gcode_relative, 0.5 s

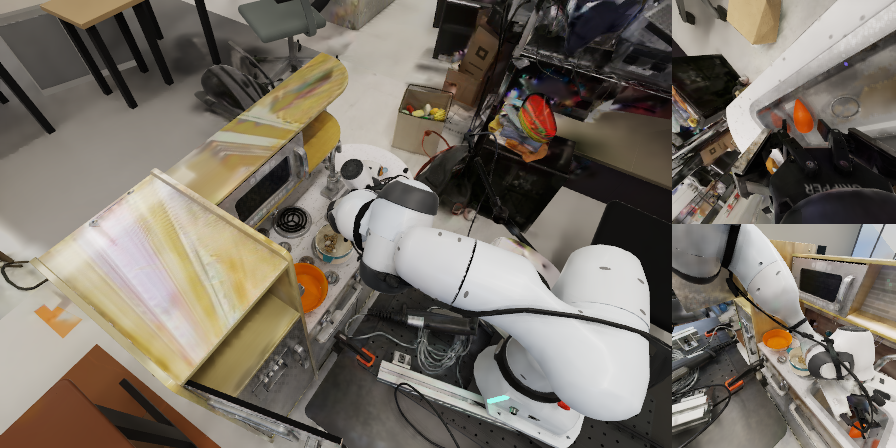R 571 -389 -23, -3 -46 -89, 53 75 -41, 58. Camera 197 365 1027, 34 -46 -82, -81 -59 0

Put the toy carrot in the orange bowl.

G91 G1 X-0.3 Y-2.7 Z-4.6 A0.4 B0.1 C0.5 S4.6
